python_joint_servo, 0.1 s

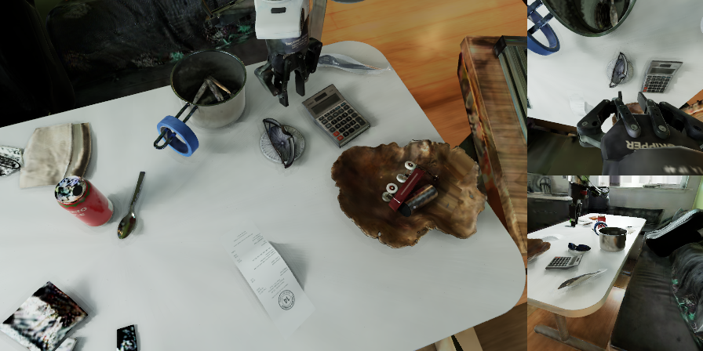R joints -17 32 24 -99 -2 123 -127, 628 76 159, -13 16 -98, -74 -67 0, 40. Camera 640 525 680, 4 -46 -89, -100 -8 -1
arm.servo_j([-0.294, 0.555, 0.413, -1.732, -0.032, 2.144, -2.224])
arm.gripper.move(0.040)

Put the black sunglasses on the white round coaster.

finish()
